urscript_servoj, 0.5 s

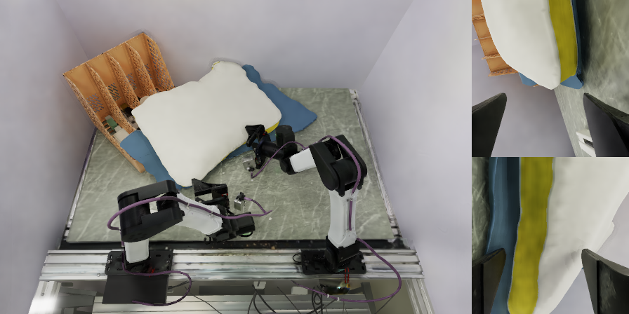R joints 21 122 54 40 -33 -105, 461 -53 54, 49 78 -39, 21 33 92, 89. L joints -74 104 44 -29 -74 4, 217 132 86, 92 26 -29, -28 -5 -96, 91. Camera -182 40 963, 52 -3 -85, -1 -100 4
servoj([0.3737, 2.1309, 0.9494, 0.6956, -0.5736, -1.8387]) # right
rq_move(7) # right
servoj([-1.2882, 1.8157, 0.7690, -0.4990, -1.2973, 0.0662]) # left
rq_move(1) # left

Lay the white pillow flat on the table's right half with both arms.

servoj([0.3726, 2.2179, 0.9329, 1.0557, -0.5859, -1.6816]) # right
servoj([-1.2882, 1.8157, 0.7690, -0.4971, -1.2948, 0.0662]) # left
